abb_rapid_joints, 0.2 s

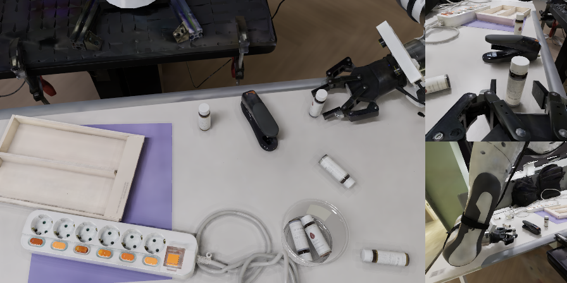R joints 56 73 14 -67 -43 73 -17, 329 364 37, 16 -93 -34, -99 -17 0, 56. Camera 763 73 788, -45 6 -89, 14 99 0
MoveAbsJ [56.5,72.8,14.0,-67.3,-43.4,72.6,-16.9], vmax, fine, tool0;
g_MoveTo 55.8;

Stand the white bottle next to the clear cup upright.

MoveAbsJ [56.8,72.5,13.8,-67.7,-43.7,72.5,-17.2], vmax, fine, tool0;
g_MoveTo 55.9;
